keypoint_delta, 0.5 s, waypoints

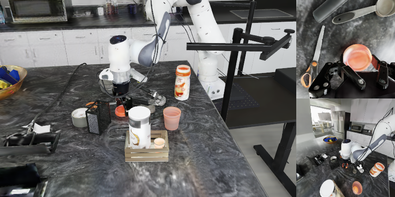R -120 663 1006, 0 100 1, 56 0 -83, 74. Camera 685, 0 51 86, 100 1 0

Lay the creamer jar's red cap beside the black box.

R507514489521501465473500531
